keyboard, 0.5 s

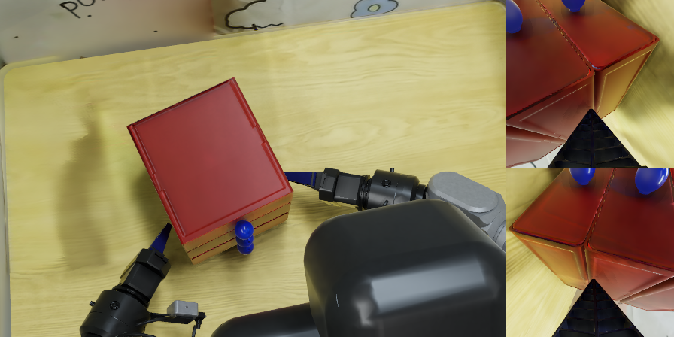R 48 1179 311, -95 26 19, -28 -95 -12, 0. L -144 1178 217, 39 41 82, -43 87 -23, 0. Camera 1266, 0 96 27, 100 0 0

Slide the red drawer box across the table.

R> d2 w46 e2 L> a1 w52 e2
